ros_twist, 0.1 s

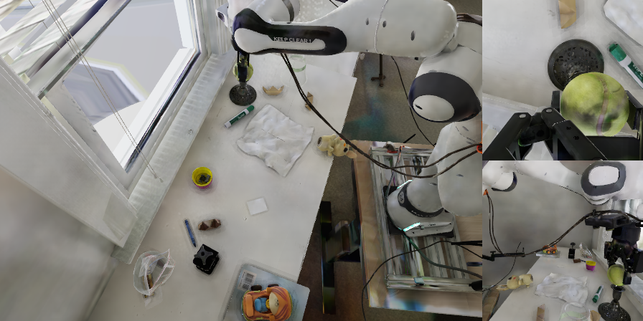R 574 -312 122, 2 0 -100, 0 100 0, 62. Camera 533 399 915, 3 -45 -89, -100 -7 0

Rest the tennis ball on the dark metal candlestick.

twist: {linear: {x: 0.000, y: 0.000, z: 0.000}, angular: {x: 0.01, y: 0.01, z: 0.02}}
gripper: {position: 0.023}
